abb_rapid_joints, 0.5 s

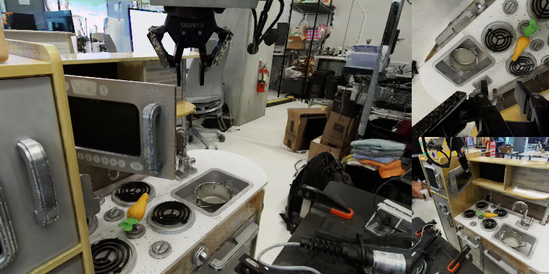R joints 46 2 -37 -131 -24 140 67, 560 48 402, 21 -24 -95, 65 76 -4, 38. Camera 222 402 476, 59 -72 -36, -76 -65 4
MoveAbsJ [45.9,2.1,-36.7,-130.6,-24.2,140.5,67.2], vmax, fine, tool0;
g_MoveTo 38.2;

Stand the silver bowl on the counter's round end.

MoveAbsJ [31.6,27.4,-34.0,-122.0,-9.6,158.5,58.4], vmax, fine, tool0;
g_MoveTo 35.9;
